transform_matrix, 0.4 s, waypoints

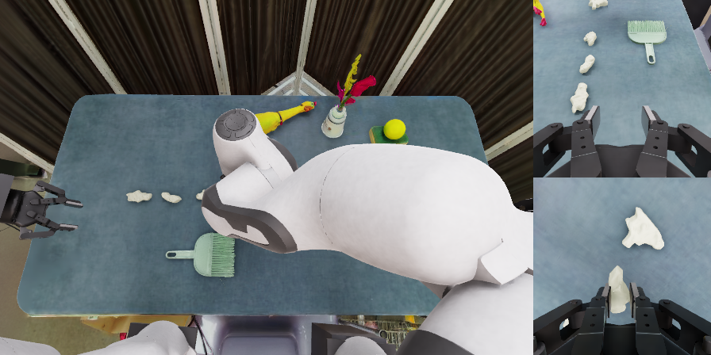R 410 73 102, 0 1 -100, -72 -69 -1, 19. L 298 485 140, 6 -70 -71, -100 -8 0, 46. Camera 154 4 835, 38 2 -93, 7 -100 1
right matrix: 0.690 -0.723 0.001 0.410 -0.723 -0.690 0.014 0.073 -0.009 -0.010 -1.000 0.102; gripper: 0.019
left matrix: 0.057 -0.997 0.058 0.298 -0.706 -0.081 -0.704 0.485 0.706 -0.001 -0.708 0.140; gripper: 0.046

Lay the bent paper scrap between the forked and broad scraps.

right matrix: 0.678 -0.735 -0.001 0.419 -0.735 -0.678 0.000 0.101 -0.001 0.001 -1.000 0.054; gripper: 0.000
